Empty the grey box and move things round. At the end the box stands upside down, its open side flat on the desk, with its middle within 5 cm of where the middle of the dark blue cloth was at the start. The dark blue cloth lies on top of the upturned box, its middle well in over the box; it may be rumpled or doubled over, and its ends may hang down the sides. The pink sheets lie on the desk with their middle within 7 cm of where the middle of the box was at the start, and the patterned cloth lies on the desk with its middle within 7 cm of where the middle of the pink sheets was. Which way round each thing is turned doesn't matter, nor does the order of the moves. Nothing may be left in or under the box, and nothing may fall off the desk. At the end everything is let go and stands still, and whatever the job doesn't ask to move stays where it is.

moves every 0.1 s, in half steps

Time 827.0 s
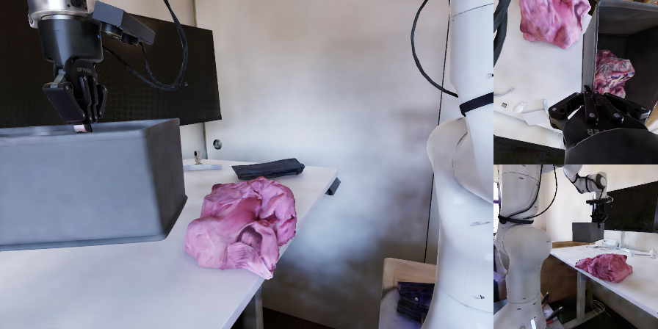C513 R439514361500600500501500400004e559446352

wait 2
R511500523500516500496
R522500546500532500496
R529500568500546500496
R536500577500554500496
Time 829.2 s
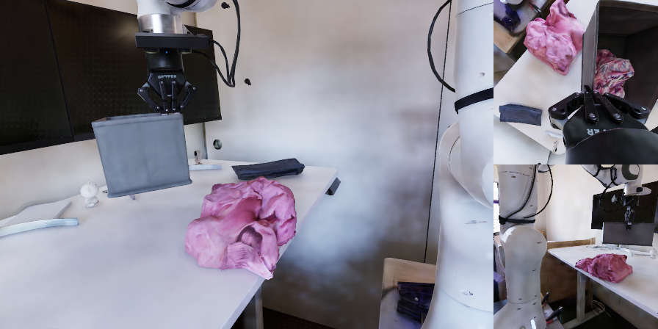C513 R459514415501600499406501465004e564444360

R533502572501560501496
R532502573501560501496
R527504575501558501496
R523504576501558501496
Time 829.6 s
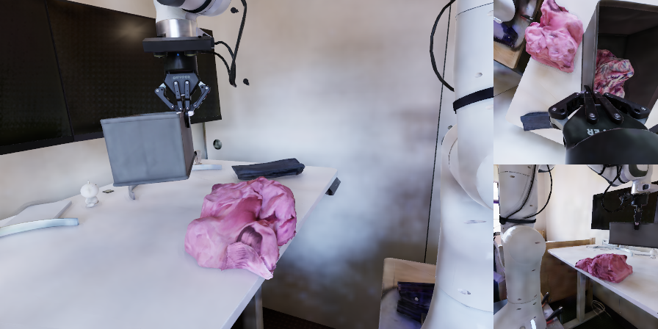C513 R465514426501600499400501492004e565444361

R519508575501558501496
R516512572501560501496
R510520566501560501496
R508526561501560501496
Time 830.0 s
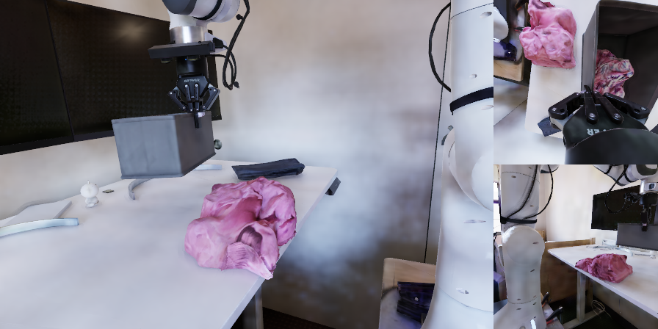C513 R469516435501600498402501520004e564445364

R505544558503548503496
R503558559504538501496
R499578550506528503496
R499594538504520504496
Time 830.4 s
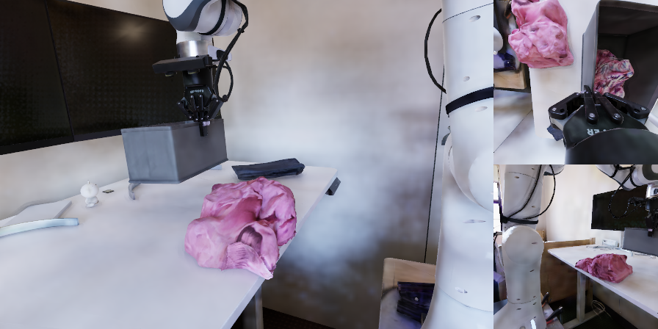C513 R471523442502600498407502536004e561447367

R497576523504514504496
R499574510504512504496
R499566504504510504496
R500562503504510504496
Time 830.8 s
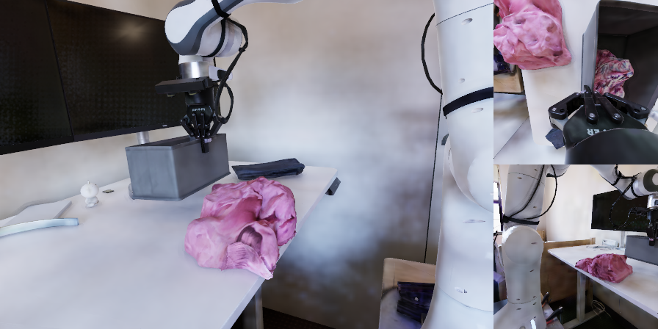C513 R470534444502600498408503539004e559448368

R500546503504508504496
R500542503504508504496
R497536503504508504496
R497534503504508504496
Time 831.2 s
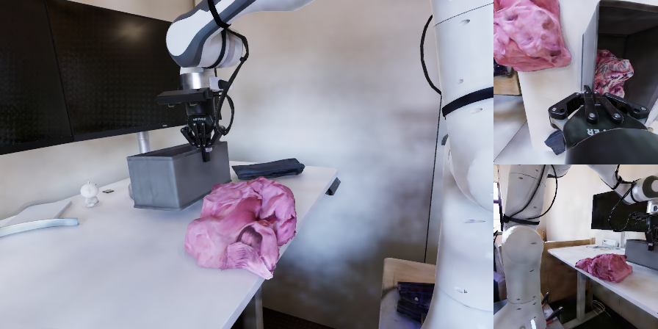C513 R471540444502600498408503540004e558448369

R499532504504508504496
R499530504504506504496
R499528504504506504496
R499528504506506503496
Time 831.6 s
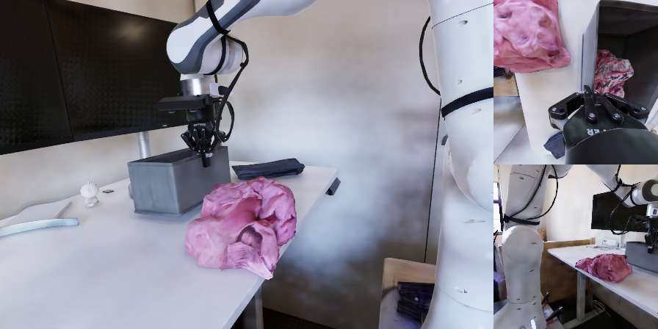C513 R470543444502600497409503541004e558449369

R499528504507506504496
R500524503506506503496
R501522501506506503540
R501518501504506501540
